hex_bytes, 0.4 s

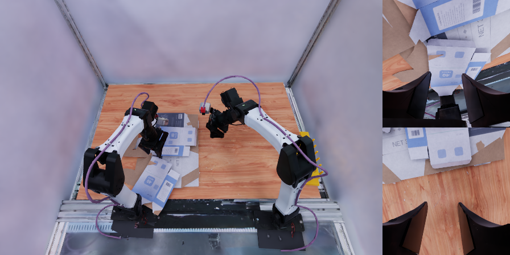R 82 812 492, -65 75 13, 22 2 98, 52. L -184 845 399, 16 99 1, 92 -15 -36, 55. Camera 953, -2 85 53, 100 2 0

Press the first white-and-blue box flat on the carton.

7F880A8067F97F57FB6625F48AB8DC96F7C38B447D
